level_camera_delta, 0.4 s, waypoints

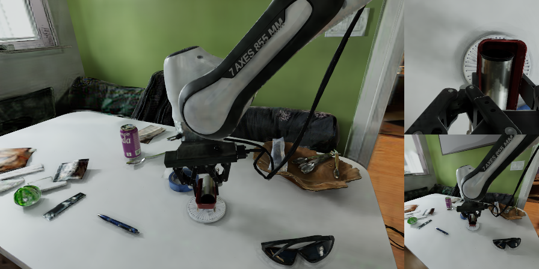R 0 377 464, 12 99 2, -99 11 6, 51. Camera 441, -1 42 91, 100 3 0

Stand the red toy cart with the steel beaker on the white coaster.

R498514498499500501460
